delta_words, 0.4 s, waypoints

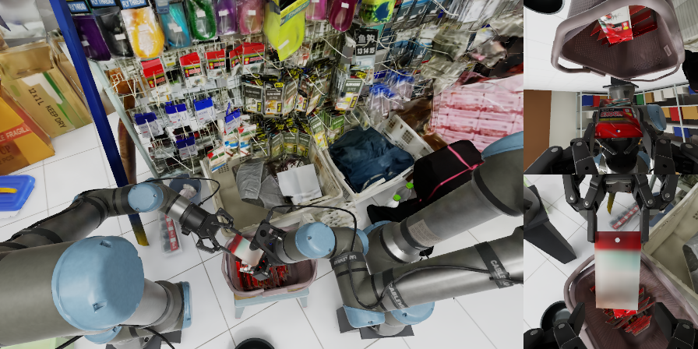R -5 858 257, -43 89 16, 41 3 91, 88. L -84 835 291, 84 35 -42, 45 -2 89, 60. Camera 1380, 0 84 55, 100 0 0

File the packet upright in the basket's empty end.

R right 90 up 29 away 55 tipnear 13 cw 16 tipright 5 close 1 L right 32 down 31 near 7 tipaway 32 cw 30 tipleft 3 close 16
